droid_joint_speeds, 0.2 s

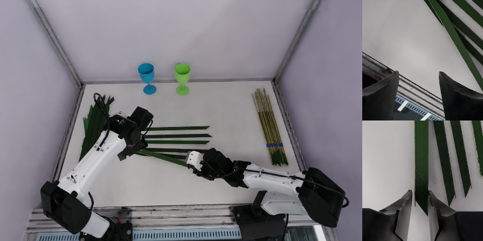R joints 48 68 26 -6 0 -21, 200 -107 60, 46 50 -73, 86 -44 25, 21. L joints -37 90 86 -78 -25 -60, 257 171 207, 36 26 -90, 45 -89 -8, 56. Camera -132 26 985, 54 -7 -84, -14 -99 -1

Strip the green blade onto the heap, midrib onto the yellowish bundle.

[1.08, 0.78, 0.66, -0.35, 1.73, 0.37, 0.82, -0.26, 0.43, 0.43, -0.32, -0.03, -0.62, 0.37]
